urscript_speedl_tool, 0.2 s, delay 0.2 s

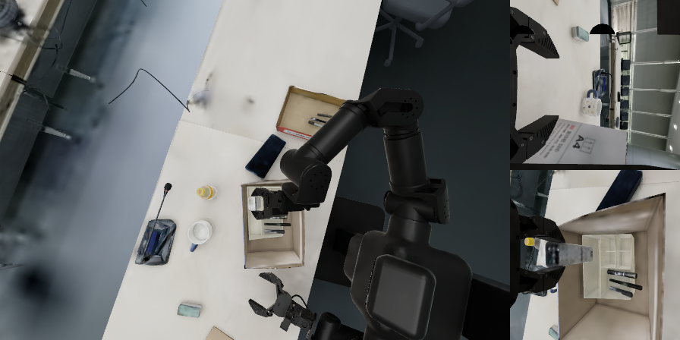R 6 794 -28, -41 91 -2, 2 -1 -100, 51. L -12 973 -381, -88 29 37, 38 -2 92, 108. Camera 1056, 1 99 12, 100 -1 0

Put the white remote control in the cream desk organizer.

speedl(in_tool([-0.001, -0.006, -0.002, 0.00, 0.00, 0.00]), a=5) # right
rq_move(229) # right
speedl(in_tool([0.000, 0.000, 0.000, 0.00, 0.00, 0.00]), a=5) # left
rq_move(0) # left
